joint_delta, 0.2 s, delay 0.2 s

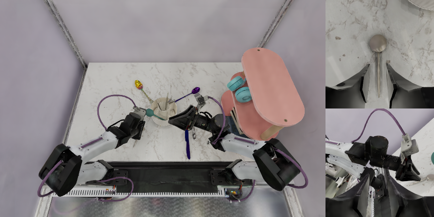R joints 34 75 22 67 -38 54, 203 -12 255, 28 93 22, 71 -6 -70, 30. L joints -35 70 28 -12 -9 -11, 232 164 45, 57 -22 -79, -36 -93 0, 25. Camera -144 24 956, 50 1 -87, 0 -100 -1

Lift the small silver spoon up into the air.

R495498499509483529501 L500500500500500500499
